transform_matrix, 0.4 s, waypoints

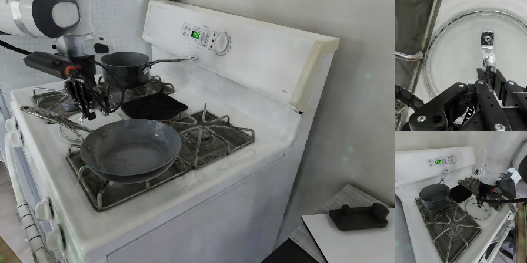R 410 163 45, -1 0 -100, -10 100 0, 16. Camera 68 -462 412, 68 50 -53, 62 -79 5
matrix: -0.995 -0.096 -0.005 0.410 -0.096 0.995 -0.005 0.163 0.006 -0.004 -1.000 0.045; gripper: 0.016

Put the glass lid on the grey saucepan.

matrix: -0.995 -0.097 -0.006 0.412 -0.097 0.995 -0.005 0.164 0.007 -0.004 -1.000 0.091; gripper: 0.000
